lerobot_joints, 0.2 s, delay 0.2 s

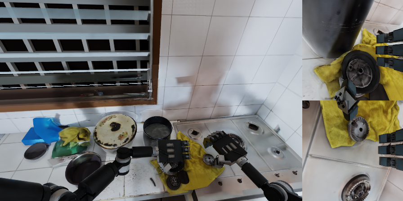R joints 99 -31 -134 -78 76 -31 -32, 502 -361 64, 6 -9 -99, -97 24 -8, 89, tips -112 -50 140, -141 -151 138, -115 -171 137, -90 -190 129. L joints -109 -98 -90 44 -80 -51 -35, 477 -115 70, 41 20 -89, 68 -72 15, 86, tips -111 52 140, -138 149 137, -113 169 137, -87 187 130. Torso joints 137. Base. Camera 39 2 823, 79 0 -61, 1 -100 1
{"right_j1.pos": 99.2, "right_j2.pos": -30.6, "right_j3.pos": -133.7, "right_j4.pos": -78.2, "right_j5.pos": 76.1, "right_j6.pos": -31.0, "right_j7.pos": -32.3, "right_grip.pos": 78, "right_thumb_x.pos": -111.5, "right_thumb_y.pos": -49.8, "right_thumb_z.pos": 140.3, "right_index_x.pos": -141.0, "right_index_y.pos": -150.6, "right_index_z.pos": 138.1, "right_middle_x.pos": -115.4, "right_middle_y.pos": -170.5, "right_middle_z.pos": 137.4, "right_ring_x.pos": -90.4, "right_ring_y.pos": -189.8, "right_ring_z.pos": 129.5, "left_j1.pos": -108.5, "left_j2.pos": -98.1, "left_j3.pos": -90.4, "left_j4.pos": 43.7, "left_j5.pos": -79.8, "left_j6.pos": -50.5, "left_j7.pos": -35.2, "left_grip.pos": 75, "left_thumb_x.pos": -111.3, "left_thumb_y.pos": 52.0, "left_thumb_z.pos": 139.5, "left_index_x.pos": -138.4, "left_index_y.pos": 149.2, "left_index_z.pos": 137.4, "left_middle_x.pos": -112.9, "left_middle_y.pos": 168.8, "left_middle_z.pos": 137.3, "left_ring_x.pos": -87.3, "left_ring_y.pos": 187.1, "left_ring_z.pos": 129.5, "t1.pos": 137.0, "forward.pos": 0.0, "left.pos": 0.0, "turn_left.pos": 0.0}

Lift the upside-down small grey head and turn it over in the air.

{"right_j1.pos": 99.2, "right_j2.pos": -30.6, "right_j3.pos": -133.7, "right_j4.pos": -78.2, "right_j5.pos": 76.1, "right_j6.pos": -31.0, "right_j7.pos": -32.3, "right_grip.pos": 77, "right_thumb_x.pos": -111.3, "right_thumb_y.pos": -49.8, "right_thumb_z.pos": 140.3, "right_index_x.pos": -140.3, "right_index_y.pos": -149.7, "right_index_z.pos": 138.4, "right_middle_x.pos": -114.9, "right_middle_y.pos": -169.9, "right_middle_z.pos": 137.6, "right_ring_x.pos": -89.9, "right_ring_y.pos": -189.1, "right_ring_z.pos": 129.7, "left_j1.pos": -109.5, "left_j2.pos": -97.4, "left_j3.pos": -88.0, "left_j4.pos": 40.5, "left_j5.pos": -84.1, "left_j6.pos": -49.5, "left_j7.pos": -32.7, "left_grip.pos": 75, "left_thumb_x.pos": -111.3, "left_thumb_y.pos": 51.8, "left_thumb_z.pos": 139.7, "left_index_x.pos": -138.4, "left_index_y.pos": 149.2, "left_index_z.pos": 137.4, "left_middle_x.pos": -113.3, "left_middle_y.pos": 169.3, "left_middle_z.pos": 137.2, "left_ring_x.pos": -87.2, "left_ring_y.pos": 186.9, "left_ring_z.pos": 129.6, "t1.pos": 137.0, "forward.pos": 0.0, "left.pos": -0.1, "turn_left.pos": 0.0}
